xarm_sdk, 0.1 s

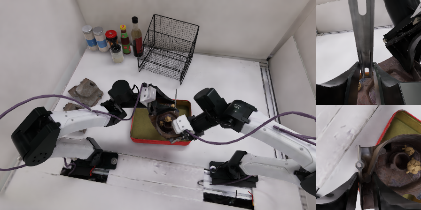R 82 -56 172, -27 70 -66, 85 49 17, 24. L 175 -14 238, 0 -100 9, -99 -1 -16, 21. Camera -171 22 826, 50 3 -86, 8 -100 2
right.set_servo_cartesian([81.7, -56.1, 171.5, 165.7, -47.1, 130.6])
right.set_gripper_position(221)
left.set_servo_cartesian([175.4, -14.4, 237.5, -61.6, -79.6, 151.9])
left.set_gripper_position(197)

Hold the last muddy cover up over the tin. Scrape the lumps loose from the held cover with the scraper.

right.set_servo_cartesian([81.9, -56.1, 171.4, 165.7, -47.0, 130.6])
right.set_gripper_position(0)
left.set_servo_cartesian([173.5, -11.9, 222.7, -61.5, -79.7, 151.5])
left.set_gripper_position(0)
